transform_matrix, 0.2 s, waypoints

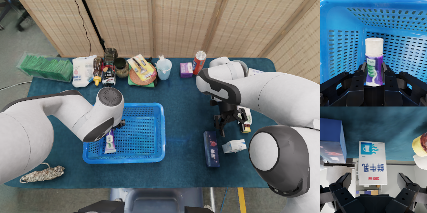R 429 -333 92, -83 -30 -47, 32 -95 2, 85. L 418 226 74, -6 26 -96, 20 -94 -27, 25. Camera 226 -19 850, 38 2 -93, 6 -100 0
right matrix: 0.451 0.324 -0.832 0.429 0.133 -0.946 -0.296 -0.333 -0.882 0.023 -0.470 0.092; gripper: 0.085
left matrix: 0.978 0.203 -0.056 0.418 0.211 -0.942 0.261 0.226 0.000 -0.267 -0.964 0.074; gripper: 0.025

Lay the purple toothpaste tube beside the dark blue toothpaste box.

right matrix: 0.486 0.263 -0.834 0.426 0.186 -0.963 -0.195 -0.331 -0.854 -0.060 -0.517 0.100
left matrix: 0.983 0.177 -0.049 0.410 0.184 -0.940 0.288 0.206 0.005 -0.292 -0.956 0.109; gripper: 0.015
